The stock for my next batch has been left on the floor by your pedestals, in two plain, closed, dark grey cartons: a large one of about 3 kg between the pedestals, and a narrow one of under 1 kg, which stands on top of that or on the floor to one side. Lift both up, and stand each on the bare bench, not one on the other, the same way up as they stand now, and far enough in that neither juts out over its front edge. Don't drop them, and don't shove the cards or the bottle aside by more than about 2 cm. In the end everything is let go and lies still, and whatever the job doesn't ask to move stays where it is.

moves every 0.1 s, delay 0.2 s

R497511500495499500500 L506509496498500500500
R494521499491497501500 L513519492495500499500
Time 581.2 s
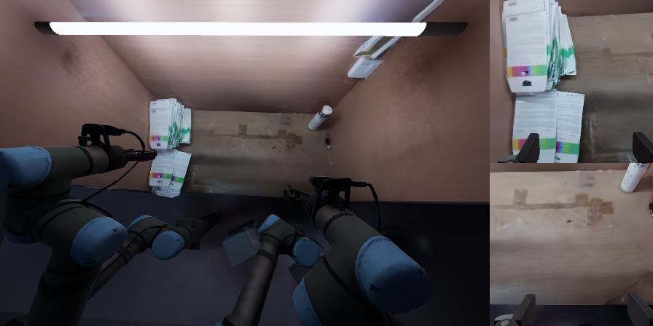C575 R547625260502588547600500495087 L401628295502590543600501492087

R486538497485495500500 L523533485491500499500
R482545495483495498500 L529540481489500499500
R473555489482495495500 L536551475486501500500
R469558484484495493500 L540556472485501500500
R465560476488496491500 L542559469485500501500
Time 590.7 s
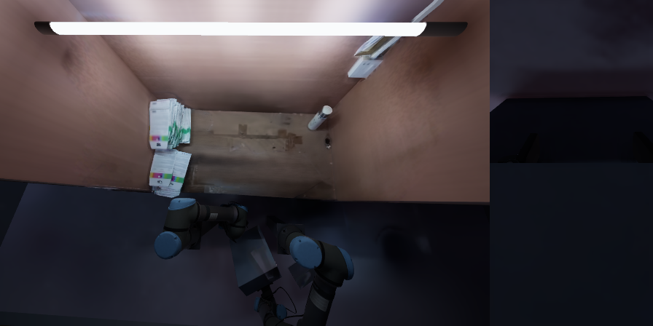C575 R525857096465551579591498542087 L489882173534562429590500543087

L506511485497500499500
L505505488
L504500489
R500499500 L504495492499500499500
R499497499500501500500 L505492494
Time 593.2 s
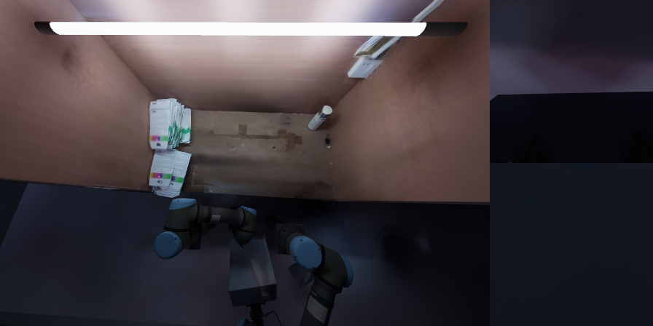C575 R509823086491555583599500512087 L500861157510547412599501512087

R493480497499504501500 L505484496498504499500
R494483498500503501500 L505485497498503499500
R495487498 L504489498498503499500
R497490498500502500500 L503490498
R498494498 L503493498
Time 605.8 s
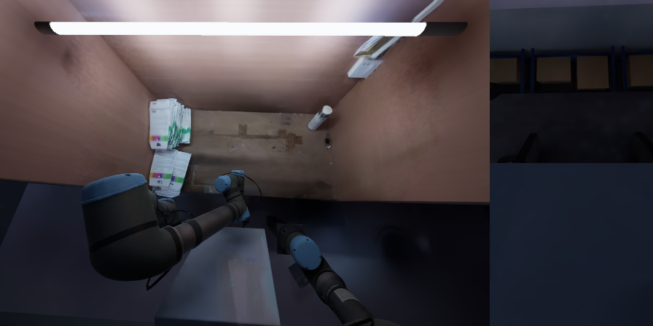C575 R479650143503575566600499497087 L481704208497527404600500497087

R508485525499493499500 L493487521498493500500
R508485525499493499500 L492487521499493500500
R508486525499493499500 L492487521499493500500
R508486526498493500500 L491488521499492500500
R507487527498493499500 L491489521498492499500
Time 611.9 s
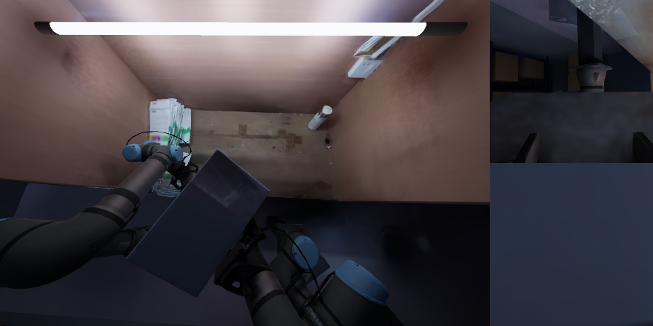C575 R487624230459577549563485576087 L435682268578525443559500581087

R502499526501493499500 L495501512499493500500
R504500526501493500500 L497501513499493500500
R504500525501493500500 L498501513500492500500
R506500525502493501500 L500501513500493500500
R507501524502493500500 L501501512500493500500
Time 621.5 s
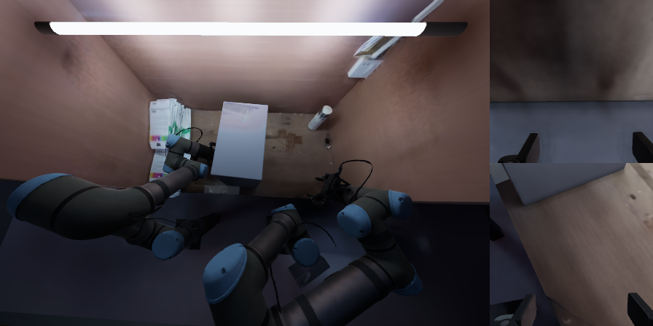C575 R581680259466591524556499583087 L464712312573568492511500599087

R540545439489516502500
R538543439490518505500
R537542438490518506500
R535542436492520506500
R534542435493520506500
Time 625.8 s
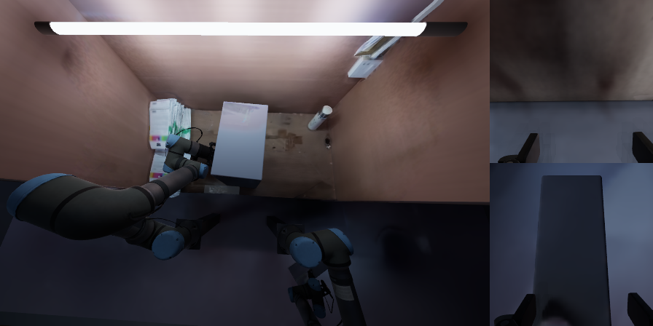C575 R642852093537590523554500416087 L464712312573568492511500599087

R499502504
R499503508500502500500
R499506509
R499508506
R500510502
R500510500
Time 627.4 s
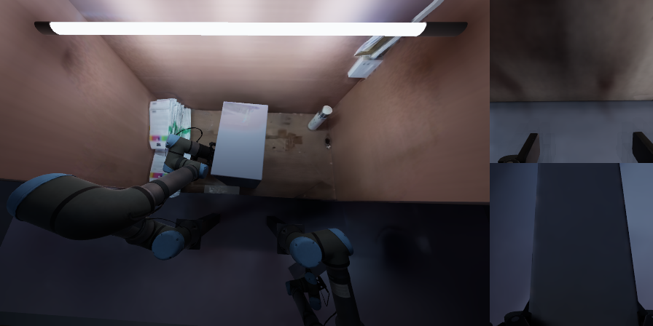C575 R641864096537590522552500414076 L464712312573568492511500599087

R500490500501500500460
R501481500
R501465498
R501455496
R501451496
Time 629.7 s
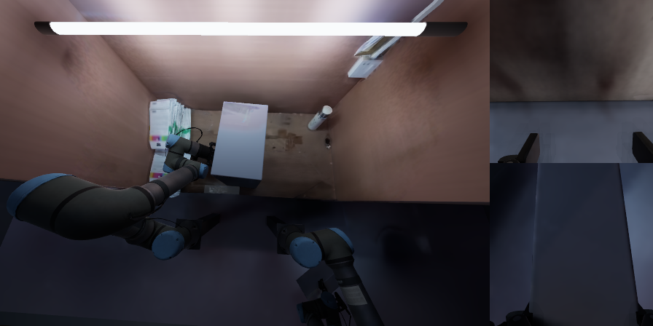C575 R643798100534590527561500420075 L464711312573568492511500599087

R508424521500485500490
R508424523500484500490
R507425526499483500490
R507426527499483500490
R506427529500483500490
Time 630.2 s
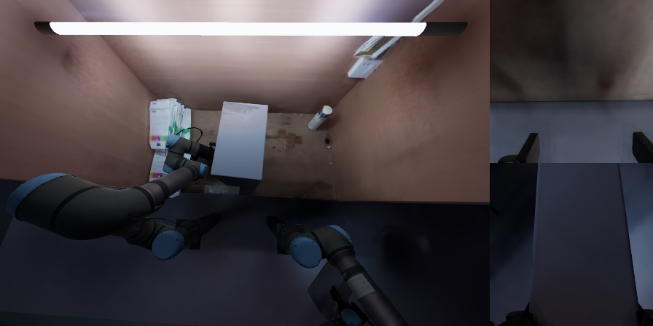C575 R646763110527590534578500438075 L464711312573568492511500599087

R506427530500483500490
R505428531500483500490
R505428532499484500490
R503429534500484500490
R503429534500484500490
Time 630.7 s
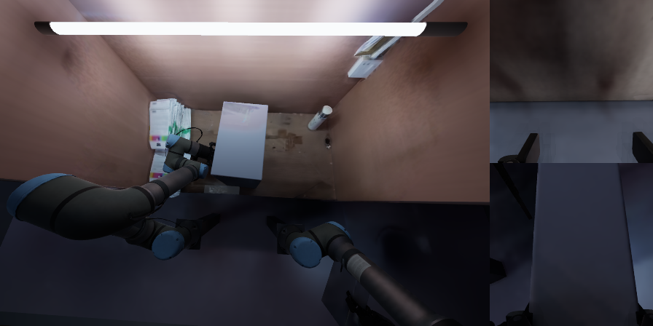C575 R648733123518590540591500458075 L464711312573568492511500599087

R501429536500484500490
R500430537499485500490
R498431538499486500490
R497431538500486500490
R496432539500486500490
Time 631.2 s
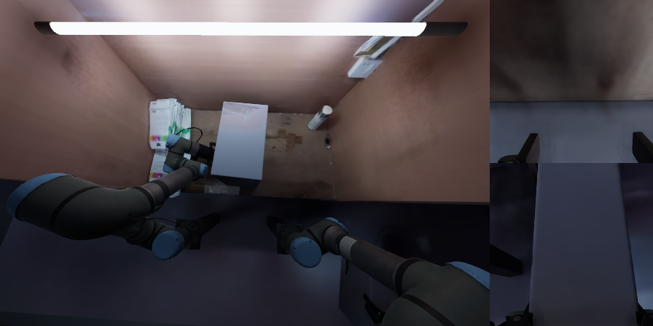C575 R649700140508590543598500481075 L464711312573568492511500599087

R494432540500487500490
R492433541500487500490
R491434542500488500490
R489436543500488500490
R487436545499488500490
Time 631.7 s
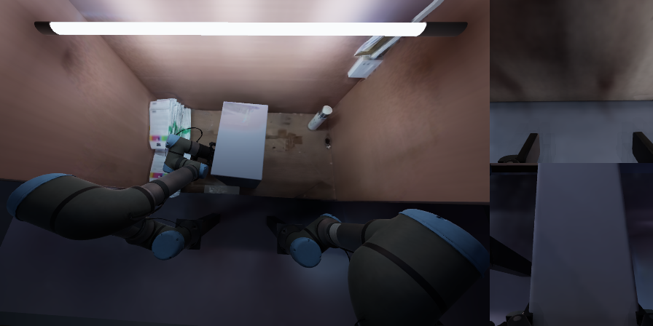C575 R645666160498590544600500503075 L464711312573568492511500599087

R484438546500488500490
R483439547500488499490
R479442549500489500490
R477444551499489500490
R471450553499489500490
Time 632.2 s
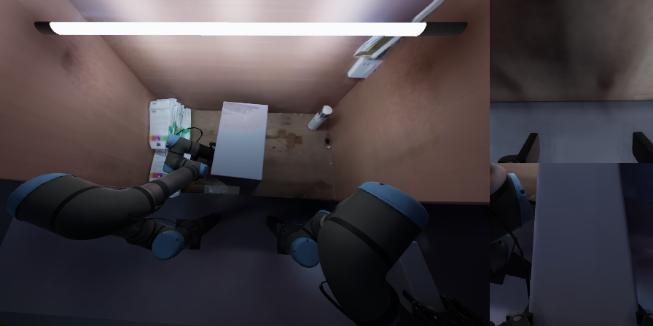C575 R639641180492590543598500520075 L464711312573568492511500599087

R468454555500489499490
R463464558500490500490
R461471560500491500490
R458481563500494501490
R457485564500496500490
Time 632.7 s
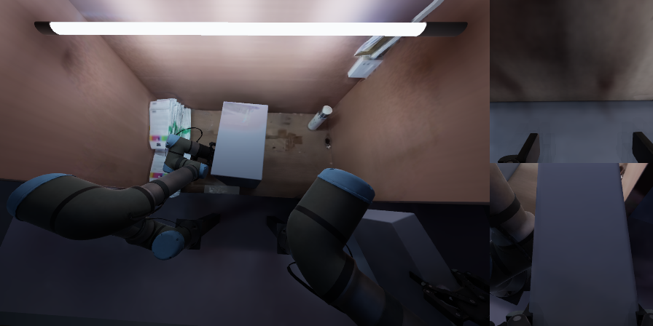C575 R623621206485590541593500536075 L464711312573568492511500599087

R456492565
R455496565500501500490
R457502565500503501490
R459504564500504501490
R466505559500504500490
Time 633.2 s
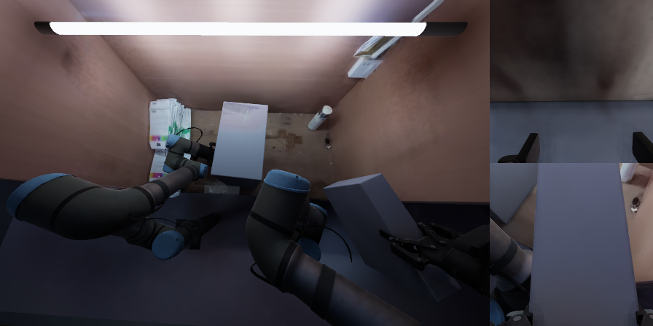C575 R603617236484590540593500537075 L464711312573568492511500599087

R470505554500505500490
R475506548500506500490
R476506545500506501490
R477507543500506500490
R477507542500506501490
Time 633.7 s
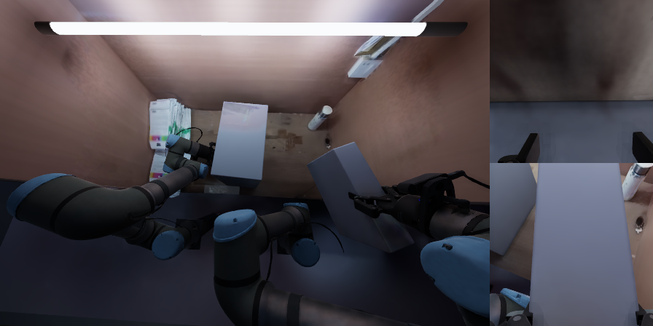C575 R588620262488590542596499529075 L464711312573568492511500599087

R477510542500507501490
R477511541500507501490
R476515542500508500490
R476517542499509500490
R474524544499511500490
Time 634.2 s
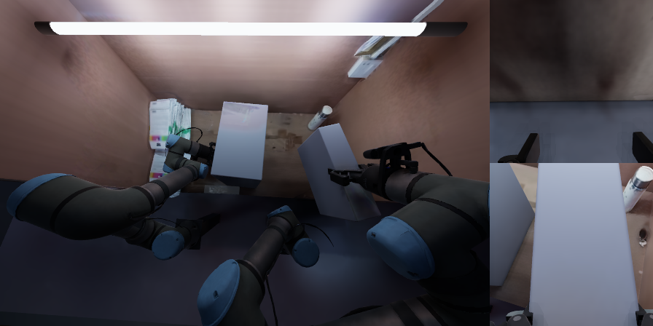C575 R577625281492590543598500519075 L464711312573568492511500599087

R472529545499512500490
R471542544500512500490
R472552543500512500490
R479565533500510500490
R484570525500508500490
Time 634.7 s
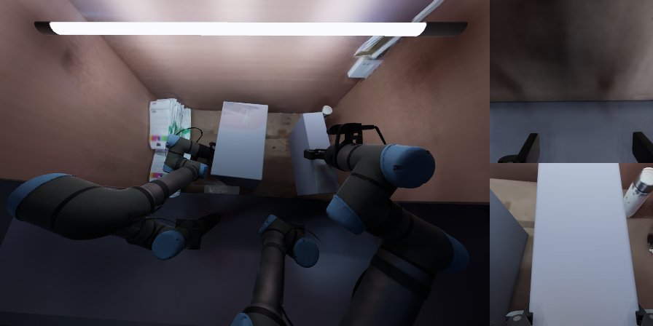C575 R564643301500590543600500501075 L464711312573568492511500599087

R493568512500504500490
R497562506
R501549500
R501540500
R501528500
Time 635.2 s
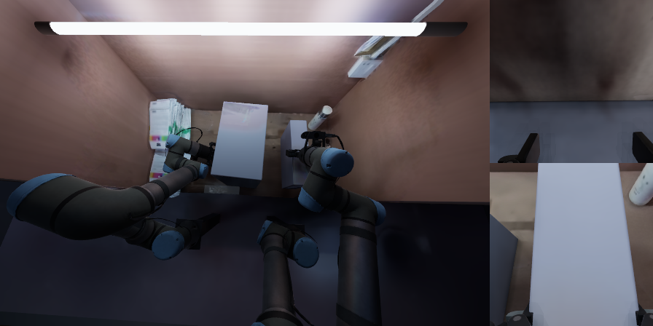C575 R561670306502590543600500496075 L464711312573568492511500599087

R501524500
R500518500
R500515501
R500508501
R501504501
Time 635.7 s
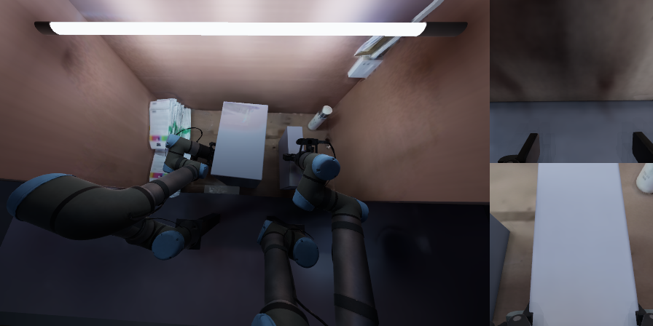C575 R561679306502590543600500496075 L464711312573568492511500599087

hold
hold
R500500500500500500514
R500500500500500500512
R500500500500500500512
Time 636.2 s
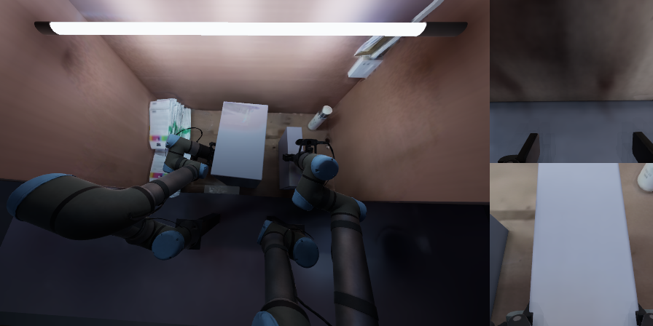C575 R561680306502590543600500496075 L464711312573568492511500599087

R500500500500500500508
R500491500
R500482500
R500472500
R500470499
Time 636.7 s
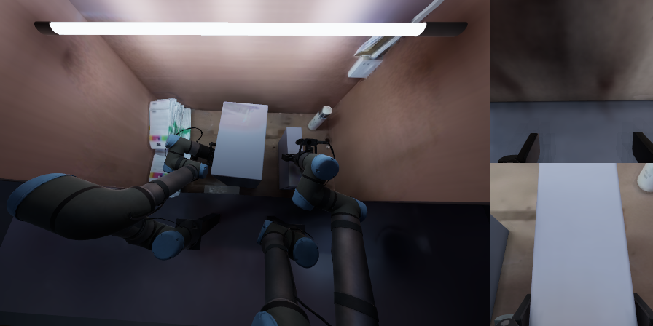C575 R561677306502590543600500496087 L464711312573568492511500599087

R500465494
R500462489
R499460487
R499461487
R500476492
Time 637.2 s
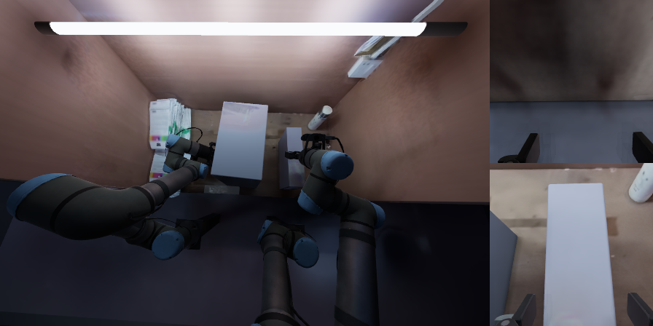C575 R561659302502590543600500496087 L464711312573568492511500599087

R500490496
hold
hold
hold
hold
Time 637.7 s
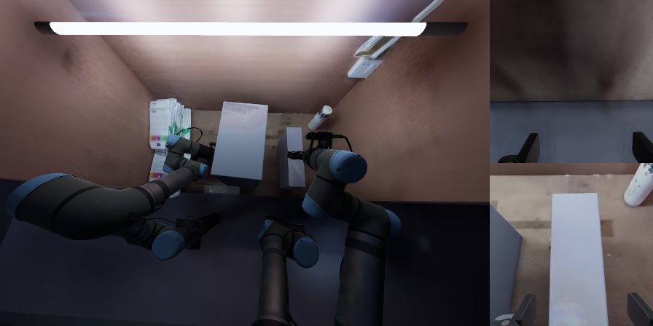C575 R561655301502590544600500496087 L464711312573568492511500599087

hold
hold
hold
hold
hold
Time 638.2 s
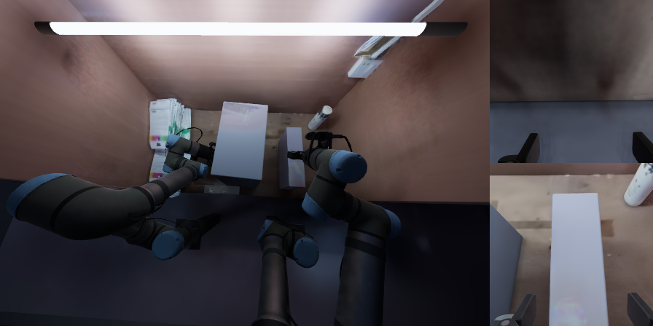C575 R561655301502590544600500496087 L464711312573568492511500599087

hold
hold
hold
hold
hold
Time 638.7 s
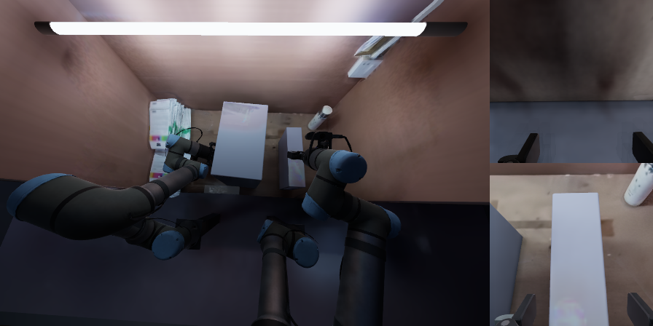C575 R561655301502590543600500496087 L464711312573568492511500599087

done
